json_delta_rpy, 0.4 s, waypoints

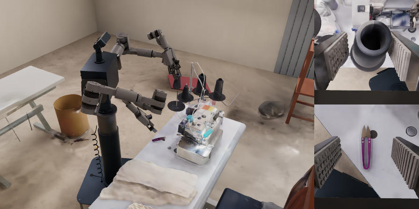R 308 -67 118, 52 25 -82, 43 -90 0, 56. L 452 135 427, 41 -20 -89, -42 -91 1, 45. Camera 500 -1557 1348, -9 82 -56, 99 11 0

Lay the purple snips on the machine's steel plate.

{"right": {"position": {"x": -6.0, "y": -1.5, "z": -21.6}, "rotation": {"roll": 0.0, "pitch": 0.3, "yaw": 0.3}, "grip": 0.67}, "left": {"position": {"x": 0.2, "y": -2.2, "z": -0.8}, "rotation": {"roll": -0.1, "pitch": -0.1, "yaw": -0.4}, "grip": 0.35}}
